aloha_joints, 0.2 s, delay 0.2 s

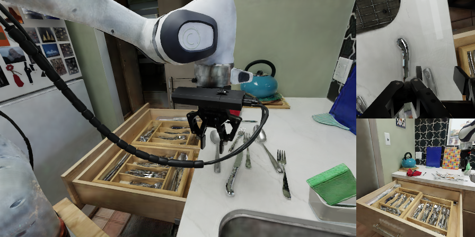R joints -9 -14 -25 -130 -9 114 -36, 369 -282 119, -8 -2 -100, -10 99 -1, 49. Camera 6 -451 398, 72 55 -43, 57 -82 -8
[-0.165, -0.251, -0.432, -2.266, -0.164, 1.987, -0.623, 0.55]

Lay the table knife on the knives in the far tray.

[-0.179, -0.014, -0.505, -2.189, 0.013, 2.188, -0.796, 0.41]
